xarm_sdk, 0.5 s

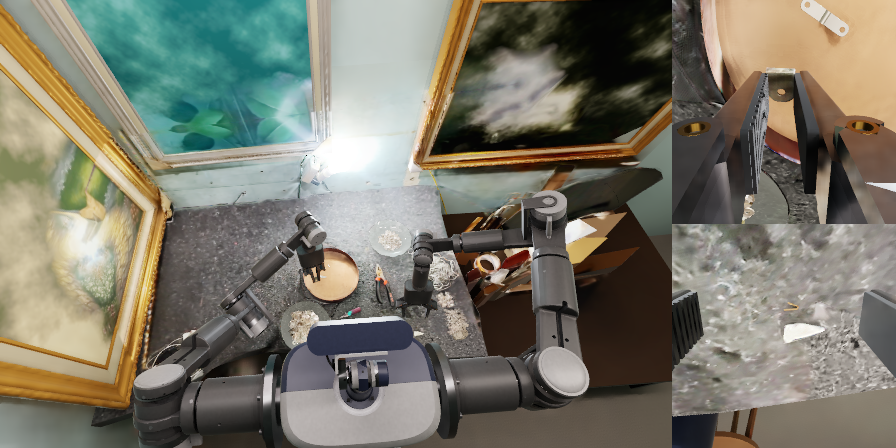R 298 -254 57, -18 -6 -98, -15 -98 9, 72. L 465 94 69, -13 -4 -99, 25 -97 1, 13. Camera -100 41 1290, 55 -3 -84, -7 -100 -1
right.set_servo_cartesian([298.2, -253.8, 56.7, 174.7, 9.8, -9.4])
right.set_gripper_position(823)
left.set_servo_cartesian([465.1, 93.7, 69.3, 179.5, 7.8, 14.5])
left.set_gripper_position(148)

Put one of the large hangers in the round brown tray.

right.set_servo_cartesian([435.1, -181.3, 48.6, 178.9, 5.6, -2.9])
right.set_gripper_position(845)
left.set_gripper_position(112)
